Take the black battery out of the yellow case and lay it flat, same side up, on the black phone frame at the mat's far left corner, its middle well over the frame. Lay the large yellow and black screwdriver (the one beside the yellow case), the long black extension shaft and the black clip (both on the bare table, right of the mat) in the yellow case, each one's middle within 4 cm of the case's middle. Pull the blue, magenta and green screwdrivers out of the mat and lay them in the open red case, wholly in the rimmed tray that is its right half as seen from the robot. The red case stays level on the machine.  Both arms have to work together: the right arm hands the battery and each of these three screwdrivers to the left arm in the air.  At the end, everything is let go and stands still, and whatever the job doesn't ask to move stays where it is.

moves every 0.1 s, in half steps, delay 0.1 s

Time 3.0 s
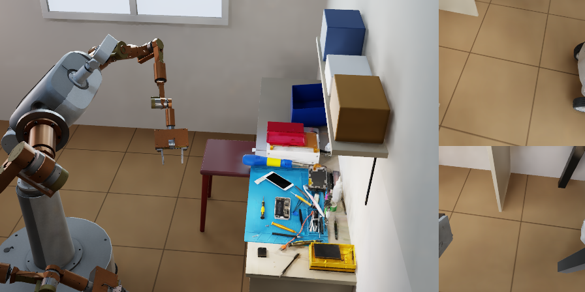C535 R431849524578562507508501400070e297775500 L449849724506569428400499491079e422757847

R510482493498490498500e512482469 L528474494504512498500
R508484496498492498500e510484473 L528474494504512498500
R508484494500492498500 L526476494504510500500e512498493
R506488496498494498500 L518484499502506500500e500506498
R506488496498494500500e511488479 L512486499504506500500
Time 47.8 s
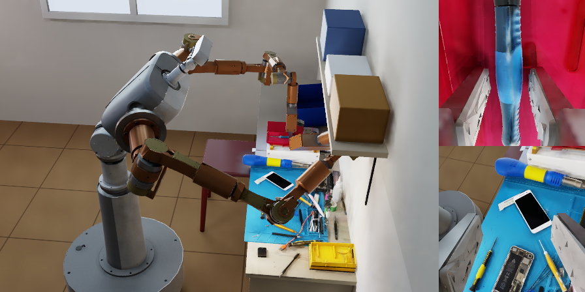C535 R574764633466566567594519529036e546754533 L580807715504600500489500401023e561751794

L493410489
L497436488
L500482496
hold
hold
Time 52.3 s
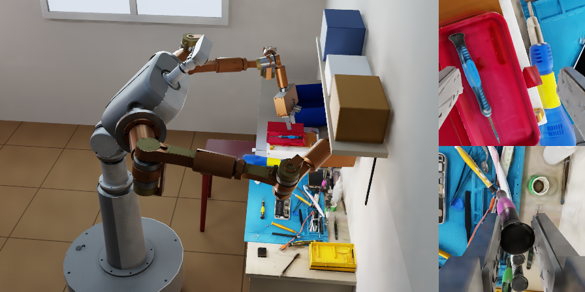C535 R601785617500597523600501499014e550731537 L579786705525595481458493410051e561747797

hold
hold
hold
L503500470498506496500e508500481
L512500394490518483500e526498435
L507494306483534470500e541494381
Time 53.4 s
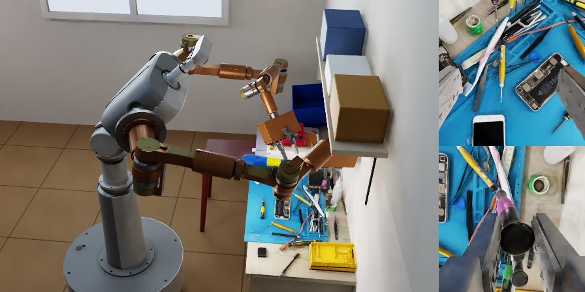C535 R601785616500597523600501499014e549732536 L569781638539574445419498441051e569745758

L495498488
hold
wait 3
R485500514506496503500e500510496
R450498543526488513500e496534484
R412488567545478526500e491558473
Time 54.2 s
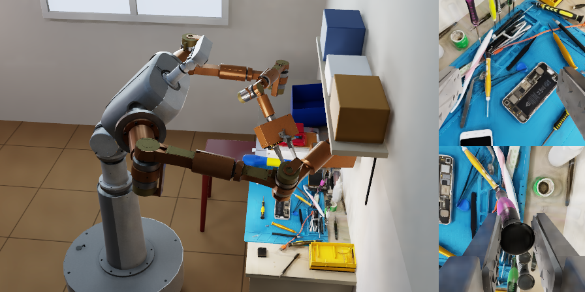C535 R596785620494595530600506503014e548736534 L568781637539574445419499441051e569745754

R393470571557474530500e485574467
R395450559561476530500e480576464
R415444537553482525500e481564468
R449458517534490515500e486542479
R482484506513496505500e495516492
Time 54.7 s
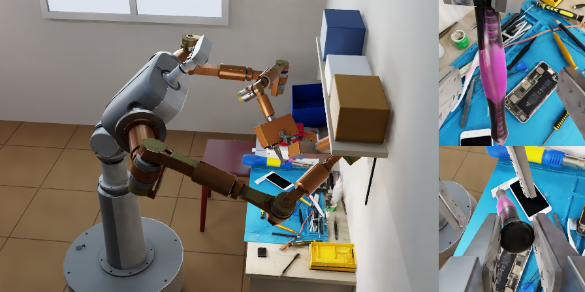C535 R573773633466568565594520528014e545750528 L568781637539574445419499441051e569745754

hold
hold
hold
hold
L502500502500500500460
L502500504500500500460
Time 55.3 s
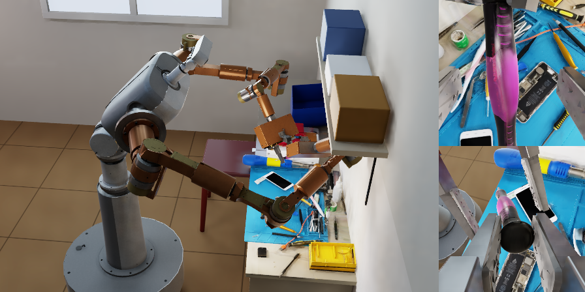C535 R572773633465567566594520529014e544751527 L568781637539574445419499441041e569745754

L502500502500500500477
L502500500500500500493
hold
hold
hold
R500498500500500500522
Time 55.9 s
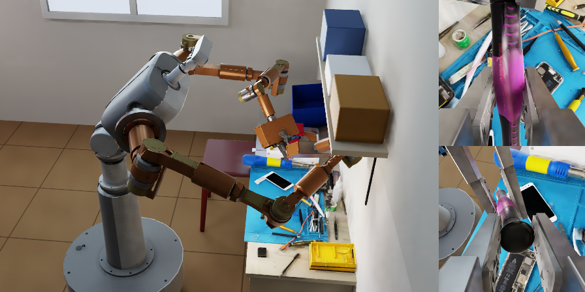C535 R573773633465567566594520529014e545751527 L569781637539574445420499441012e569745755

R500498500500500500522
R505468493500500500507
R511438485
R509454491
R504486498
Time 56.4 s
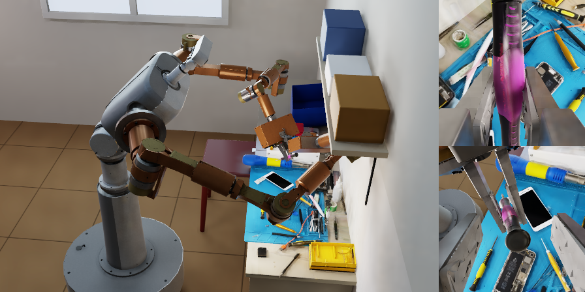C535 R574764632466566567594519529036e545748527 L569781637539574445419499441012e569745755

hold
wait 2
L510504517502494504500e499502508
L538516558510478515500e499506526
L564530612517456528500e497514551
L571540662522442538500e493520571
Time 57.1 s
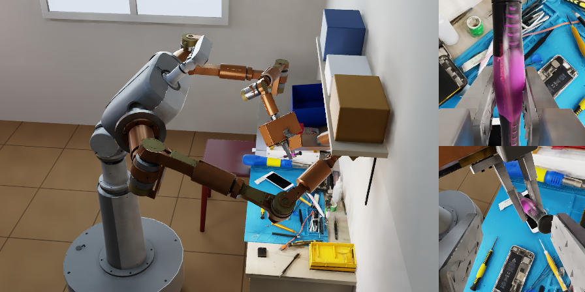C535 R574764632466566567594519529036e546747527 L575783646540579454427497432012e569745759

L554542694525436546500e489522586
L527534700525438550500e485522586
L502522699525444552500e481522584
L484510675523454548500e479518574
L475500633518468536500e484512556
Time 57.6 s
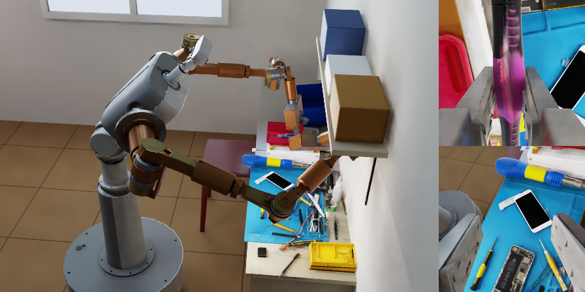C535 R574764632466566567594519529036e546747527 L582792700511599495480497402012e566751779

L482498578510482521500e489506533
L493498531505492508500e495502513
L499500506
hold
hold
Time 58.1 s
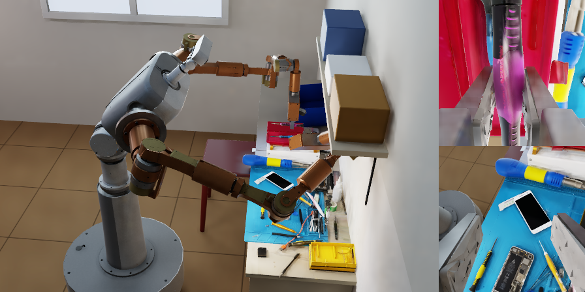C535 R574764633465566566594519530036e546747528 L580791711502600500489500401012e563753787

hold
L502530500e493516507
L502586500500500496500e480544520
L496600502499500494500e476552522
L494554505e485528514
L496514502
hold
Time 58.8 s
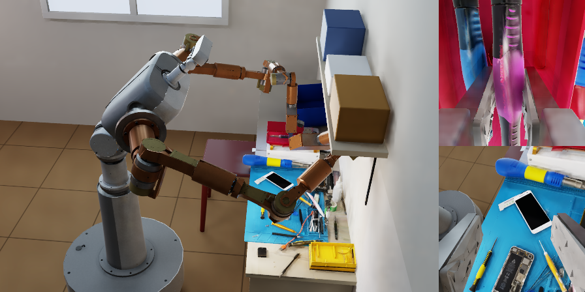C535 R574764633465566566594519530036e546747528 L580806710505600499489499401012e560760789

hold
hold
hold
L500500500500500500510
L500500500500500500510
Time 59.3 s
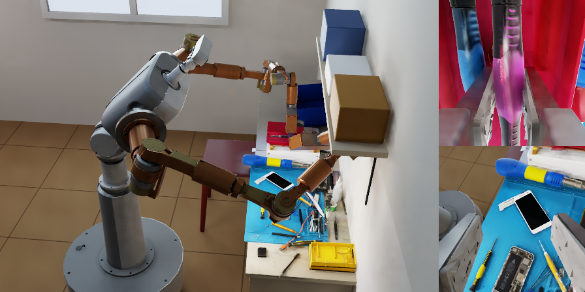C535 R574764633465566566594519530036e546747528 L580806710505600499489499401017e561758788

L497454494
L495410488
L499436488
L500482496
hold
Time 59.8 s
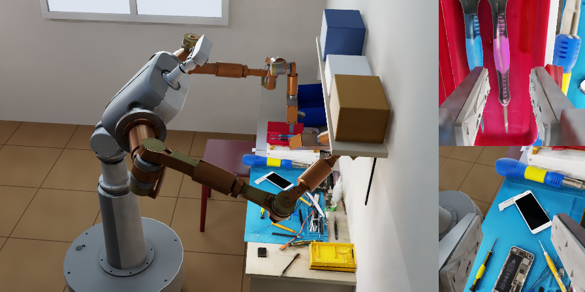C535 R574764633466566566594519530036e546746528 L579794709505600499489499401021e563754786

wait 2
R504514496494502499500e500496500
R514548479477504490500e502484498
R530582455456506478500e504468498
R549598425441510468500e506452495
R566592399434512462500e505446493
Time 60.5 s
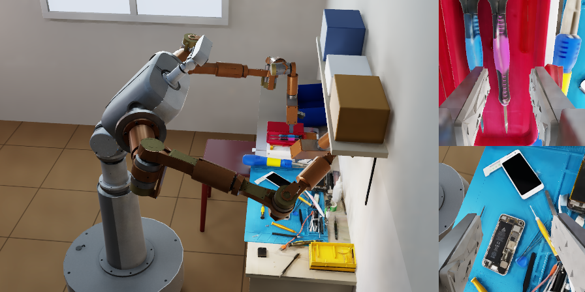C535 R581780623479587545597513519036e547741527 L579794709505600499489499401021e563754786

R579572384434512460500e503444494
R581546381440512460500e501448494
R568520399454510466500e499458492
R544504435472506479500e499474494
R518500476489502491500e500490498
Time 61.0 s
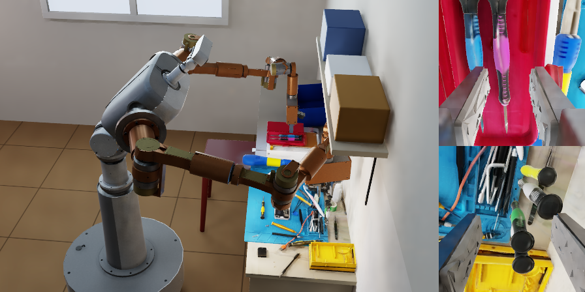C535 R599792596511599500599489508036e547730525 L579794709505600499489499401021e563754786

R502500496
hold
hold
hold
R500514498e500508498
R500540496e497520494
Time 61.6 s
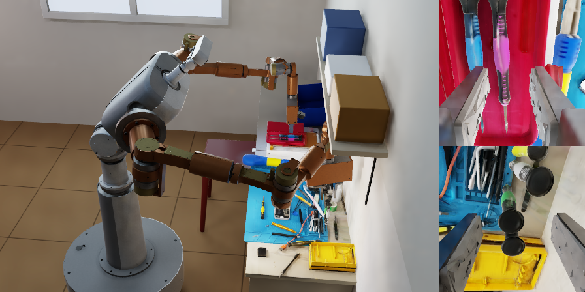C535 R599792595512599499599488509036e547730525 L579794709505600499489499401021e563754786

R499544494e497522492
R500524496e498512496
R500506498
hold
hold
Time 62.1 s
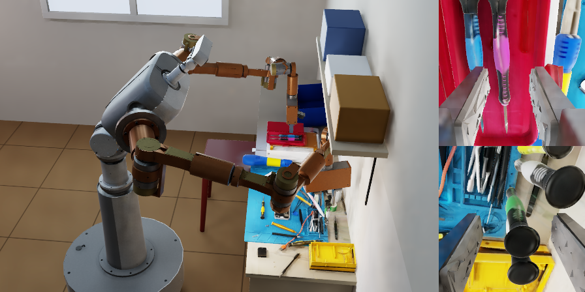C535 R598798595511599499599489509036e547732524 L579794709505600499489499401021e563754786

hold
R500500500500500500473 L500500500500500502529
R500500500500500500473 L500500500500500500529
R500500500500500500491 L500500500500500500511
R500500500500500500495
R500500500500500500495
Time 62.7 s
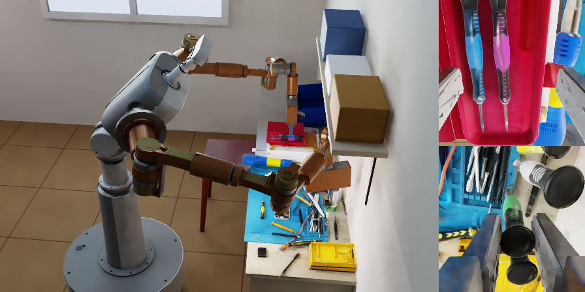C535 R598798595512599499599488509015e547732524 L579794709505600499489500401050e563754786

R500500500500500500495
R500500500500500500505
hold
R500488502 L499488488495512490500
R500474504 L498476478488524481500
R494464505515498509500 L498470476488528479500
R491450507528494515500 L500468478488528479500
R486450503532494519500 L500468476488528477500
R482450504532494519500 L498468476488526477500
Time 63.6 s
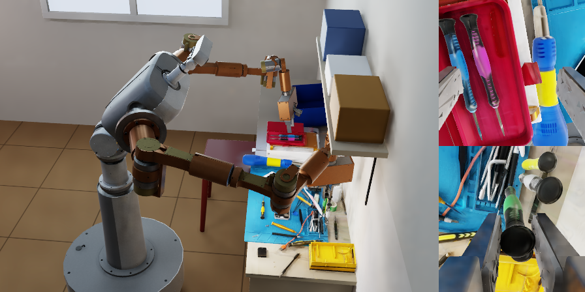C535 R596789597502599515599496512015e546731520 L578788703521597486464494407050e562754789

R490470501517498510500 L499482486493514489500e494512505
R498492498 L500496498e498512498
hold
hold
hold
